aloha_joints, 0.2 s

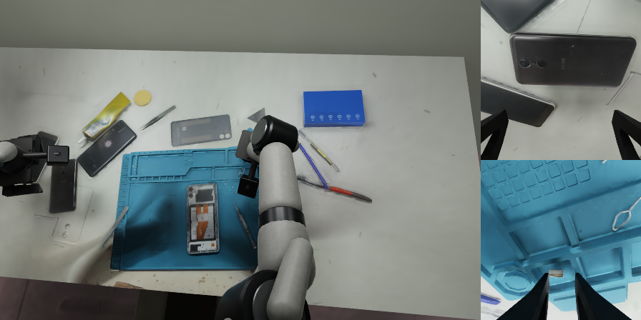R joints -44 29 -42 -53 -88 -54 -33, 524 -267 26, 16 -4 -99, 23 97 0, 22. L joints -86 27 -118 -70 49 31 -36, 425 266 92, -3 16 -99, -97 -25 -1, 88. Camera 277 -301 760, 30 12 -95, 9 -99 -9
[-1.502, 0.469, -2.058, -1.224, 0.847, 0.538, -0.622, 0.98, -0.767, 0.501, -0.727, -0.924, -1.533, -0.943, -0.579, 0.25]

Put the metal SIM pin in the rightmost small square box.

[-1.502, 0.469, -2.058, -1.224, 0.847, 0.538, -0.622, 1.00, -0.798, 0.494, -0.766, -0.955, -1.509, -1.033, -0.592, 0.30]
